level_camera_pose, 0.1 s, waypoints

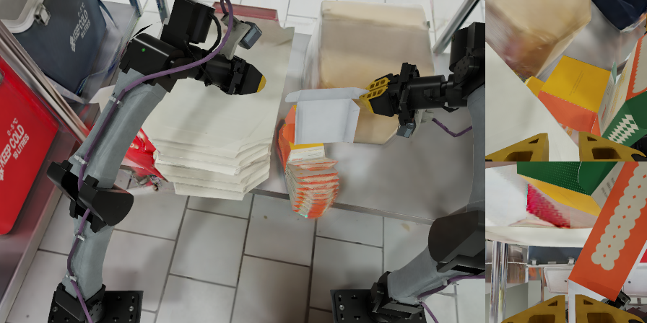R 240 551 401, -77 55 31, -37 0 -93, 1. L 29 553 446, 83 54 15, 46 -50 -73, 14. Camera 875, 0 90 43, 100 0 0
R560638350423555531463500407001 L507638361583554515546450427014

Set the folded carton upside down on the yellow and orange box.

R560641356422554532464503407000 L507638361583554515546449427013
